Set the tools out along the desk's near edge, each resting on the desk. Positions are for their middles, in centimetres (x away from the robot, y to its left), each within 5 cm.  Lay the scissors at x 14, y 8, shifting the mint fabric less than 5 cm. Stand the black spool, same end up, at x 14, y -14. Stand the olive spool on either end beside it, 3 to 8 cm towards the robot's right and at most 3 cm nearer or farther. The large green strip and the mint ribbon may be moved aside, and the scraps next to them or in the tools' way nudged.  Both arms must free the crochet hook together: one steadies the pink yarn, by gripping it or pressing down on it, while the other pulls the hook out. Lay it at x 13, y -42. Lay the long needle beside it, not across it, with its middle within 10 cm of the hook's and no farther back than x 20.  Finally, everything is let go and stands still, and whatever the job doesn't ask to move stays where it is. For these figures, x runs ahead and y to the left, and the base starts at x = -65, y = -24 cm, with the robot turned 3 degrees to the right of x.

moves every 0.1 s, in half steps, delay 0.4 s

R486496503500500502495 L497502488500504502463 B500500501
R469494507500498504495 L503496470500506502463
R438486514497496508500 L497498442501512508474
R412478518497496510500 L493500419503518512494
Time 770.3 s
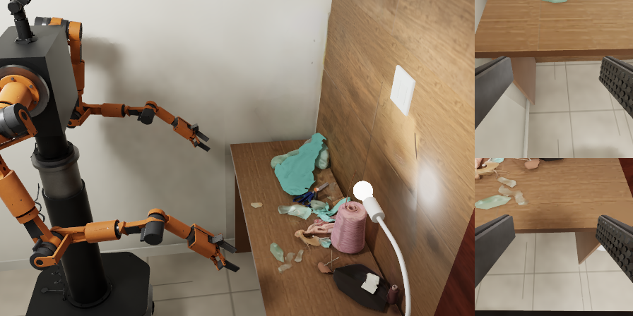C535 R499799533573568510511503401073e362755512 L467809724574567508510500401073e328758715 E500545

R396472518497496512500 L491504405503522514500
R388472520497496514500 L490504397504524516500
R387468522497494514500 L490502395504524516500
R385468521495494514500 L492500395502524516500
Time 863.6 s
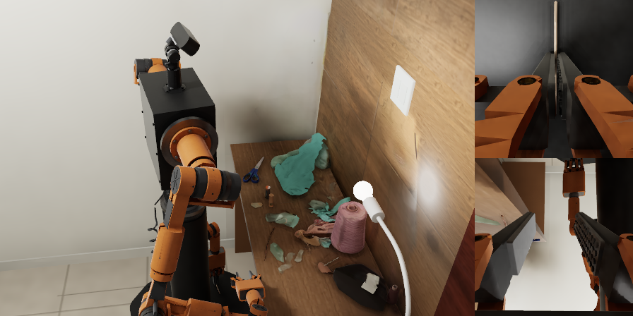C535 R504832549488550586401500486038e441770464 L474928623499600500594500533002e437782647 E500545

L501474504
L499480502
L500488500
L500494500
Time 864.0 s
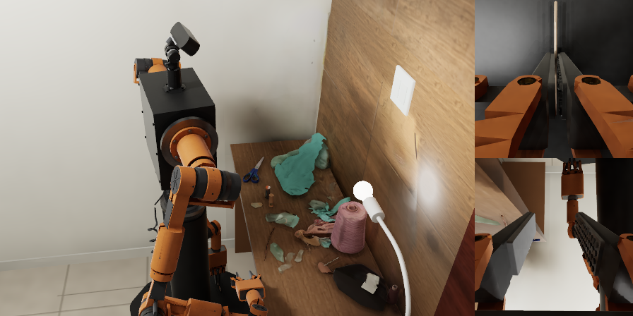C535 R504832549488550586401500486038e441770464 L476925623500600500595500533002e433782647 E500545

L500500500
hold
hold
L500492500
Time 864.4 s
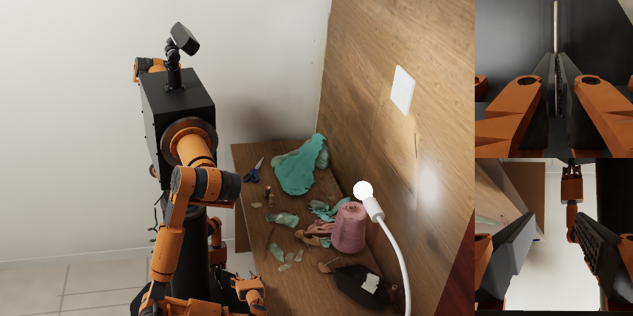C535 R504832549488550586401500486038e441770464 L476921623500600500594500533002e427782647 E500545

L500482500
L499464502500504500500
L501446503
L501430503500504500500e452506526
L502418501500506500500e457508536
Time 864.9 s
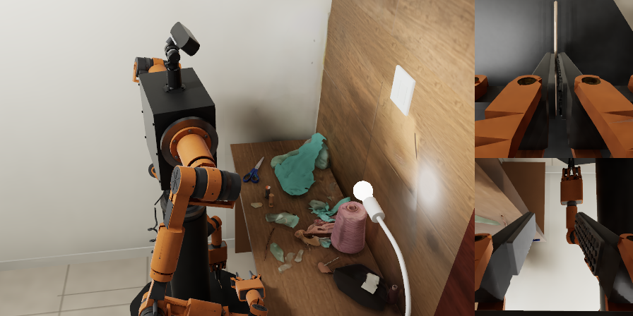C535 R504832549488550586401500486038e441770464 L476919624500600500594500533002e425783647 E500545

L499416504500506500500
L501414503500506500500
L502412501500506500500
L503412503500506500500e484504522
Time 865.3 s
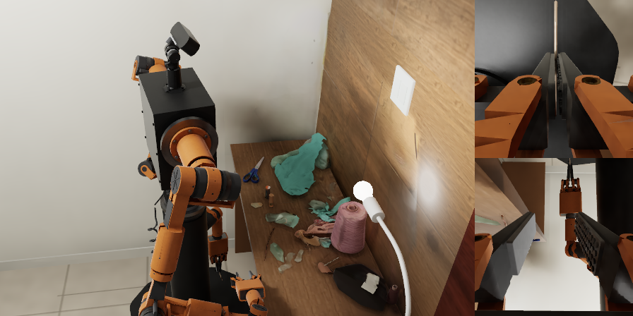C535 R504832549488550586401500486038e441770464 L478906624500600501595500530002e416783649 E500545

L503414503500506500500e495506528
L501414504500508500500
L505412504500508500500
L506412502500506500500
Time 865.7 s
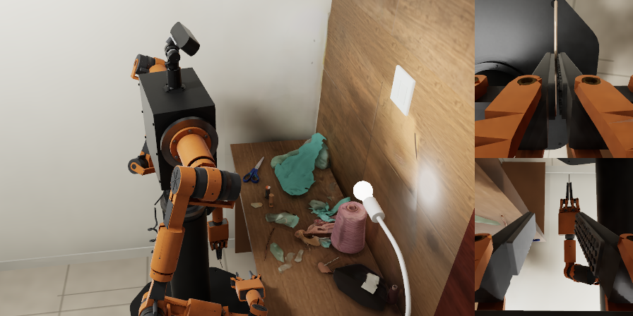C535 R504832549488550586401500486038e441770464 L478886625500600501597500526002e409783651 E500545

L508414501500506500500
L511416499500508500500
L513418498500510500500
L515418499500512500500
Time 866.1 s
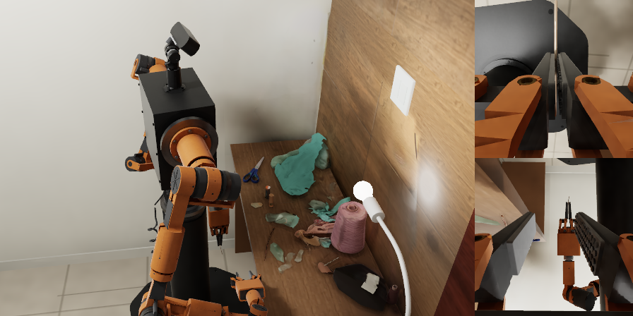C535 R504832549488550586401500486038e441770464 L480867626500600501598500520002e408783654 E500545

L520422496500512500500
L523424495500514500500
L535430490500516500500
L544436487500516500500
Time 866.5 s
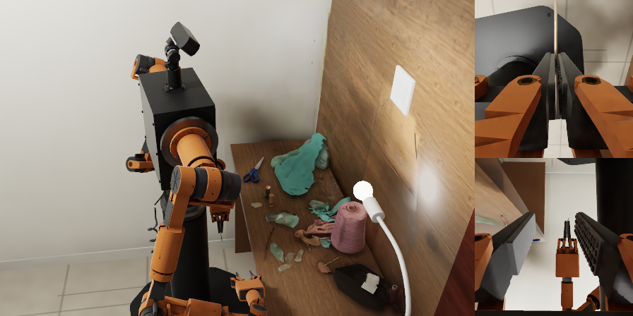C535 R504832549488550586401500486038e441770464 L481849626499600501599500513002e412783651 E500545

L557454481501518498500
L565472475500518500500
L567486473500516500500
L569494474500516500500
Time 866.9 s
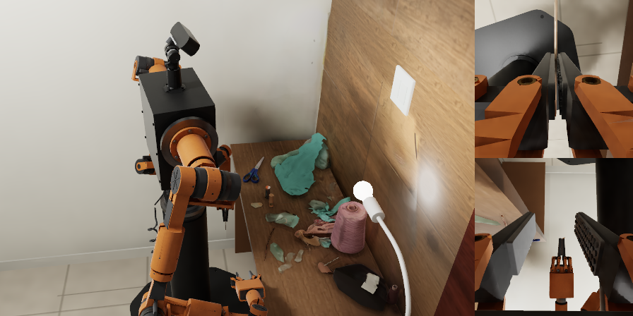C535 R504832549488550586401500486038e441770464 L487833624499600501600501502002e423783647 E500545

L569498474500516500500e577486510
L570500472501514498500e577486516
L565502475501514498500
L562504476500514500500
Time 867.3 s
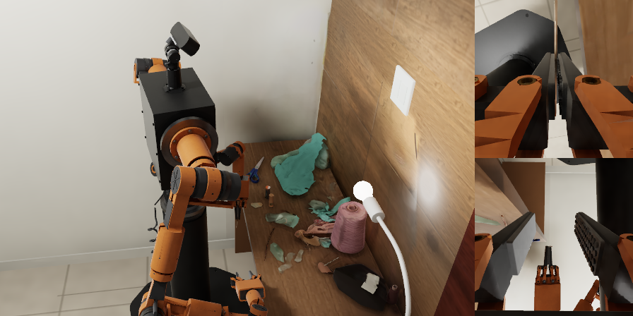C535 R504832549488550586401500486038e441770464 L501827619499600501599501488002e439781644 E500545

L554510482500512500500
L545516485500508500500e549486524
L531516489500506500500e543490531
L525516495
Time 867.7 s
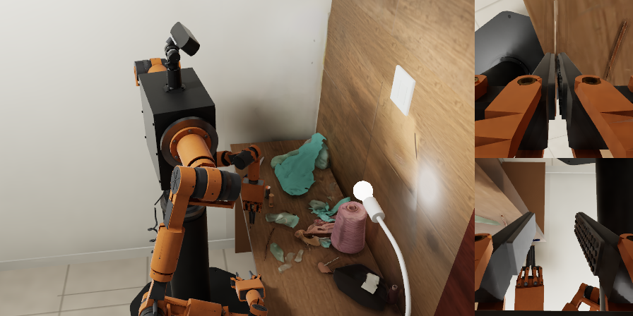C535 R504832549488550586401500486038e441770464 L515827613500600501597501477002e454777646 E500545

L516512495
L509508497
L504504499e512500516
Le510500516
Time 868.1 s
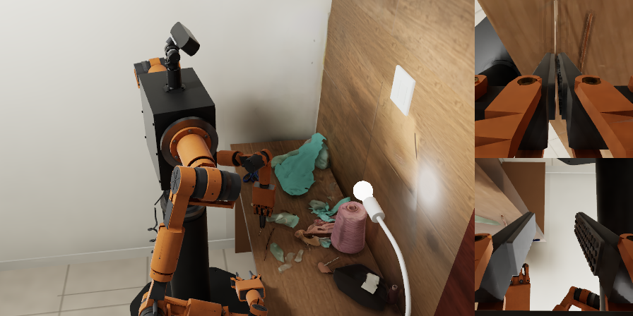C535 R504832549488550586401500486038e441770464 L524830610500600501596500471002e463774648 E500545

hold
hold
hold
L500504500
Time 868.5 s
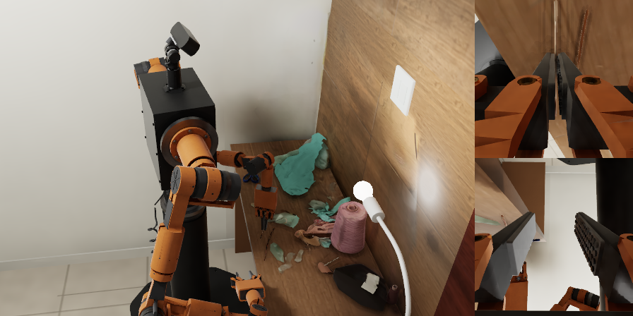C535 R504832549488550586401500486038e441770464 L525832609499600501596501471002e465774649 E500545

L500508500
L500516500
L500520500498502499500e503504518
L500522500e504504520
L499524502
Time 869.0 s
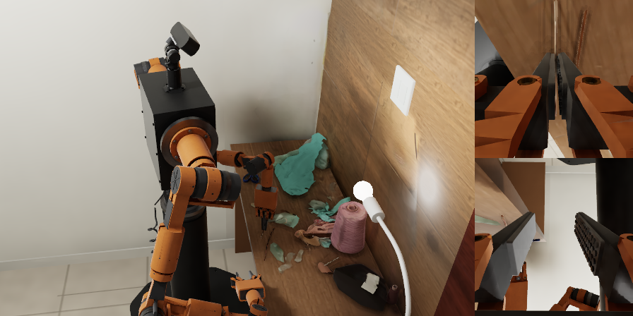C535 R504832549488550586401500486038e441770464 L525832609500600501596501471002e466774650 E500545

L500516500
L500510500
L500506500
hold
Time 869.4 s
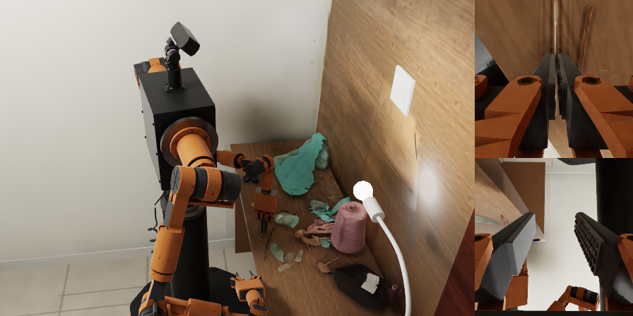C535 R504832549488550586401500486038e441770464 L525837609500600500596500470002e465774653 E500545

hold
hold
L500502500
L499504502
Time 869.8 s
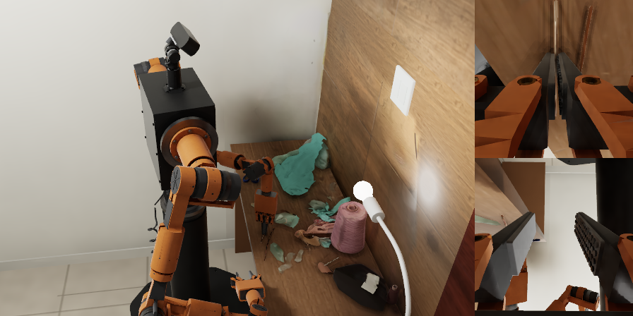C535 R504832549488550586401500486038e441770464 L526838609500600500596500470002e465774653 E500545

L500506500
L500506500
L500506500
L500506500
L500506500
L500500500
L500500500
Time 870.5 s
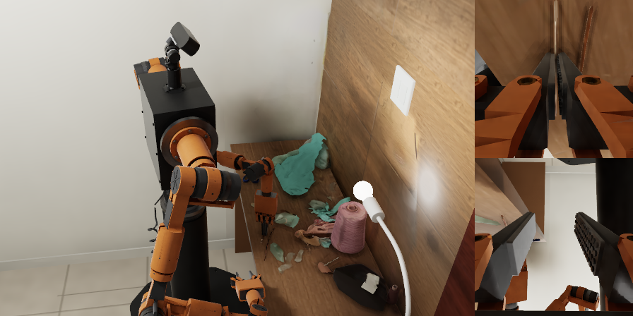C535 R504832549488550586401500486038e441770464 L526839610500600500596500470002e465774653 E500545

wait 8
L500502500500500500511
L500502500500500500511
L500500500500500500509
L501500498500500500505
hold
hold
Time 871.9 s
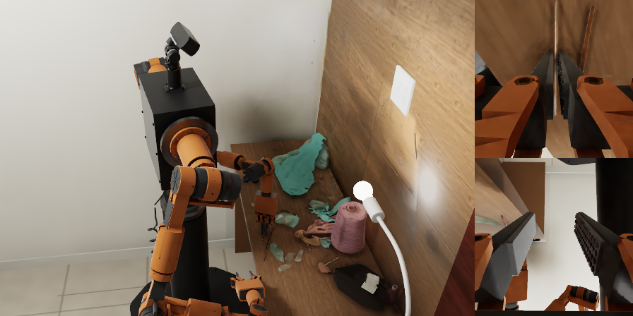C535 R504832549488550586401500486038e441770464 L525839610500600500595500470006e465774653 E500545

hold
hold
L503498499
L503496499
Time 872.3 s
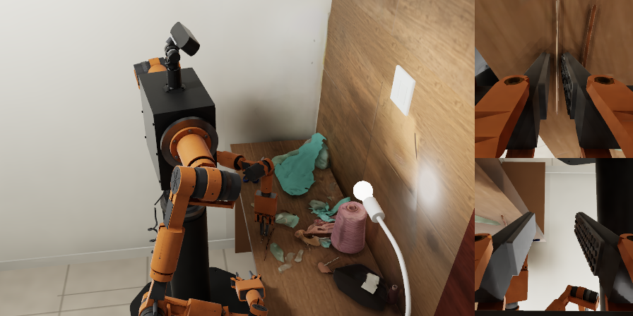C535 R504832549488550586401500486038e441770464 L525839610500600501595501470011e465774653 E500545

L500486500
L500474500
L500456500
L498440499
L477444512500496500500
L458452524500494500500
L441470533500494500500e467522525
L430484540500492500500e452528531
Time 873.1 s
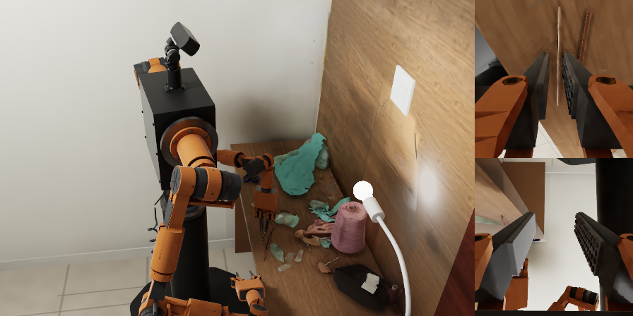C535 R504832549488550586401500486038e441770464 L525833610499600501596501470012e466774653 E500545

L427490544500492500500
L428488542500490500500
L430488540499490502500
L431490537499492502500
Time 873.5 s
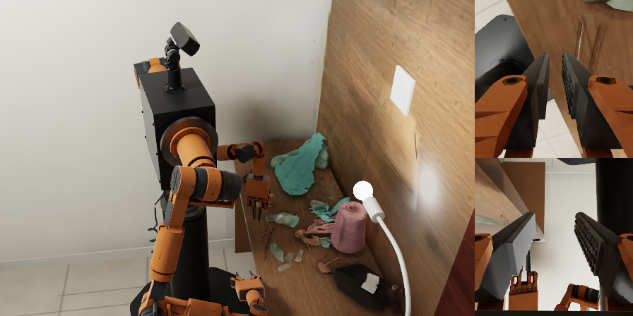C535 R504832549488550586401500486038e441770464 L516822615500600500597500475012e462776655 E500545

L452494526e450514492
L471496518502498501500e463508484
L483498507
L496502501
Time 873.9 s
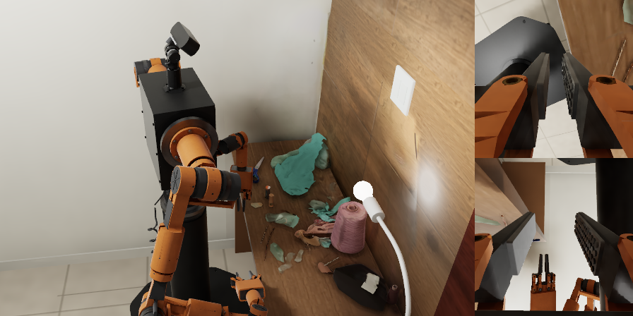C535 R504832549488550586401500486038e441770464 L501819624500600500598500482012e450781659 E500545

hold
hold
hold
hold
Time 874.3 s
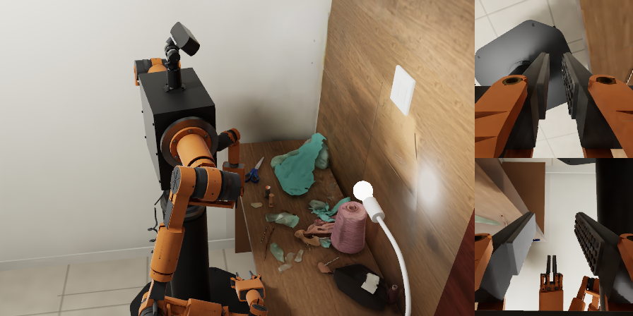C535 R504832549488550586401500486038e441770464 L495818627500600501599501484012e444783658 E500545

hold
hold
hold
hold
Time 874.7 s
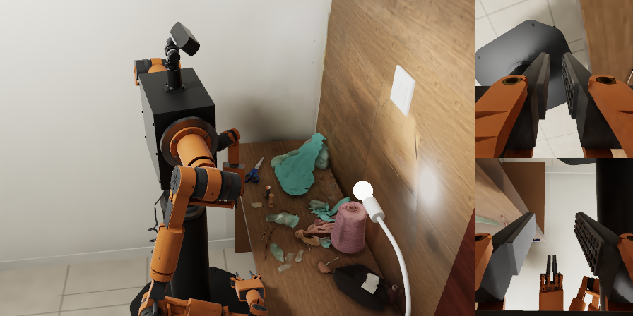C535 R504832549488550586401500486038e441770464 L495818627500600501599501484012e444783658 E500545

hold
hold
hold
hold
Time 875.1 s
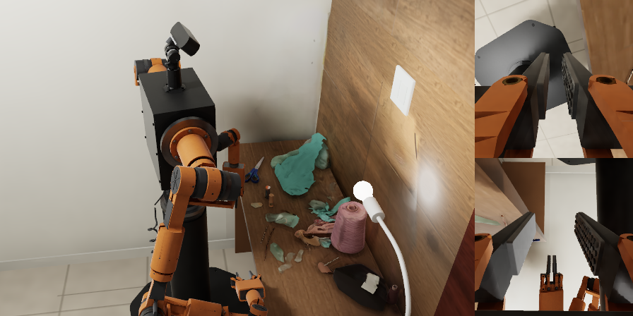C535 R504832549488550586401500486038e441770464 L495818627500600501599501484012e444783658 E500545

done
